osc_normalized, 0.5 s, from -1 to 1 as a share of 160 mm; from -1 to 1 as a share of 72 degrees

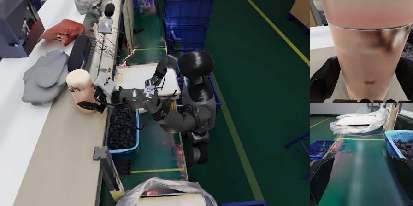R 201 -74 110, -7 99 -11, 100 7 -1, 80. L 432 164 469, 96 -25 -11, -25 -97 -1, 71. Camera 227 626 939, -4 -66 -75, -100 6 0

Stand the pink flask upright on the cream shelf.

[0.000, 0.000, 0.000, 0.000, 0.000, 0.000, -1.00, -0.001, -0.002, 0.004, -0.002, -0.007, 0.001, -1.00]
